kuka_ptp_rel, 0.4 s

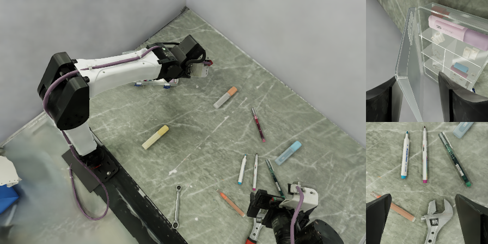R joints 13 72 48 -20 -16 -15, 318 -192 137, 62 43 -65, 57 -82 0, 88. L joints -7 107 80 -34 -32 50, 432 362 119, 48 46 -75, -57 -48 -66, 45. Camera 162 4 748, 21 22 -95, 72 -69 0

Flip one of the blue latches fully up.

R: GRIP(88.2)
L: PTP_REL {A1 -2.43, A2 0.27, A3 -3.67, A4 -1.88, A5 3.27, A6 -5.05}
L: GRIP(61.4)
